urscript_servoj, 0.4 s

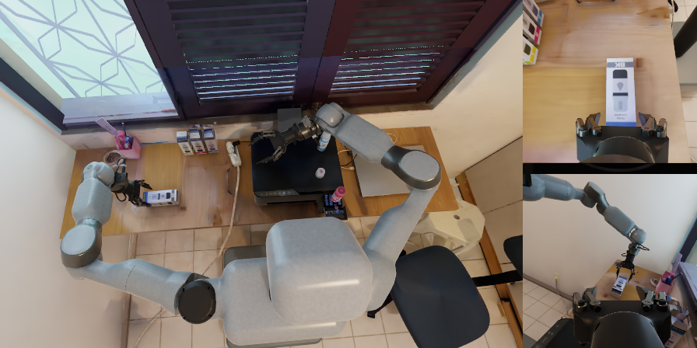R joints 46 51 -93 77 83 23 -66, 486 44 335, -25 91 -34, 91 34 24, 75. L joints 143 22 -82 -58 -30 -21 68, 446 529 56, 1 -34 -94, -100 -1 -1, 76. Camera 4 51 1284, 39 -3 -92, -8 -100 0
servoj([0.7947, 0.8966, -1.6208, 1.3365, 1.4470, 0.4030, -1.1527]) # right
rq_move(40) # right
servoj([2.4938, 0.3903, -1.4293, -1.0171, -0.5254, -0.3704, 1.1864]) # left
rq_move(39) # left

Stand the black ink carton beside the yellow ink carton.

rq_move(37) # right
servoj([2.5181, 0.4015, -1.4231, -1.0101, -0.5322, -0.3700, 1.1626]) # left
rq_move(71) # left
